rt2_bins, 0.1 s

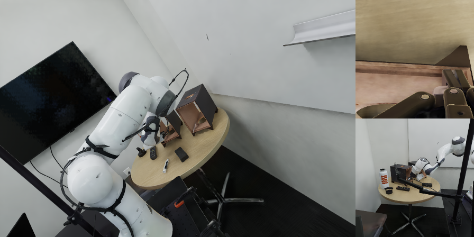R 686 -188 55, 53 -16 -83, 29 96 0, 3. Camera -583 -255 579, 94 -8 -34, -26 -80 -54

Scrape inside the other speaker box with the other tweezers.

0 128 128 128 128 128 128 255
